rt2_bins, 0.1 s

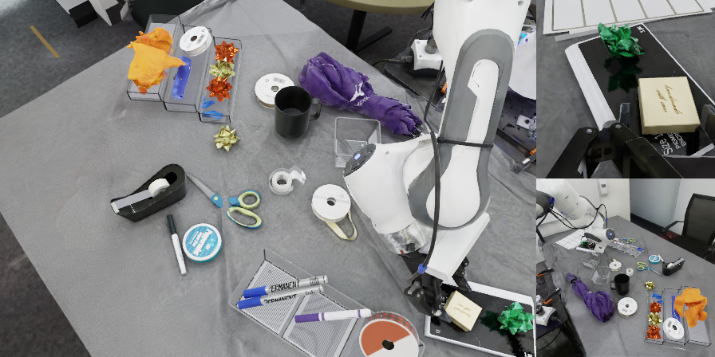R 561 193 40, -7 80 -59, 100 9 0, 68. Camera 902 52 777, -31 -34 -89, -74 67 0

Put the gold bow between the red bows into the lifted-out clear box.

0 127 128 138 128 128 128 58
